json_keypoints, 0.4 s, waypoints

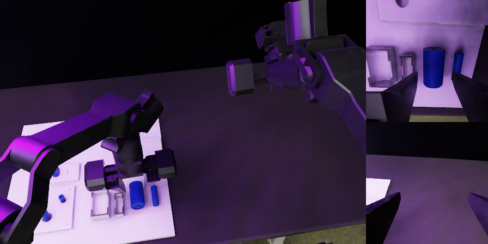R 349 -249 281, 78 2 -63, 2 -100 -1, 85. L 272 41 60, 0 0 -100, -1 -100 0, 44. Camera -121 13 706, 65 -14 -75, -21 -98 0
{"right": {"points": [255.9, -251.0, 356.8, 348.1, -196.2, 281.5, 350.0, -301.6, 280.9]}, "left": {"points": [272.4, 41.1, 180.5, 272.1, 9.3, 60.5, 272.6, 72.9, 60.5]}}

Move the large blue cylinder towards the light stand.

{"right": {"points": [255.9, -251.0, 356.6, 348.2, -196.3, 281.3, 350.0, -301.7, 280.7]}, "left": {"points": [271.2, 42.0, 156.5, 271.6, 9.3, 36.7, 273.0, 72.9, 36.3]}}
